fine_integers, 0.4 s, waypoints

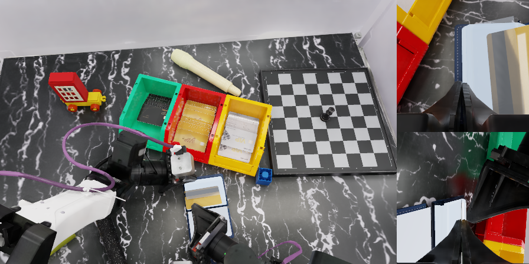R 248 -2 38, 62 72 -31, 41 4 91, 0. L 331 -2 27, 5 -91 -42, -100 -6 1, 0. Camera 133 -8 753, 40 -2 -91, -7 -100 -1
24835,-157,3828,11216,20756,16791,35,33125,-228,2694,15698,-14744,9967,0

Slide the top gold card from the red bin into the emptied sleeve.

25763,-420,3446,10896,20633,16752,0,32649,52,2114,15996,-14559,9575,0
